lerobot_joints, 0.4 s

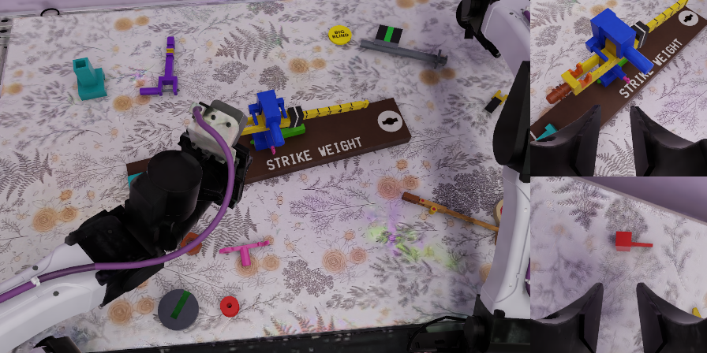R joints -7 139 117 -33 45 46, 556 -480 65, 32 -76 -57, -93 -37 -2, 33. L joints -50 70 41 9 -15 -5, 283 41 183, 79 -52 -32, -55 -84 0, 26. Camera -47 19 813, 42 -2 -91, -7 -100 -1
{"right_j1.pos": -7.4, "right_j2.pos": 139.1, "right_j3.pos": 117.3, "right_j4.pos": -32.8, "right_j5.pos": 45.3, "right_j6.pos": 46.1, "right_grip.pos": 39, "left_j1.pos": -50.2, "left_j2.pos": 69.7, "left_j3.pos": 40.5, "left_j4.pos": 9.2, "left_j5.pos": -15.5, "left_j6.pos": -5.2, "left_grip.pos": 31}

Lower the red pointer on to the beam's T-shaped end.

{"right_j1.pos": -8.5, "right_j2.pos": 142.5, "right_j3.pos": 117.3, "right_j4.pos": -26.4, "right_j5.pos": 49.5, "right_j6.pos": 43.3, "right_grip.pos": 40, "left_j1.pos": -50.2, "left_j2.pos": 69.7, "left_j3.pos": 40.5, "left_j4.pos": 9.2, "left_j5.pos": -15.5, "left_j6.pos": -5.2, "left_grip.pos": 31}
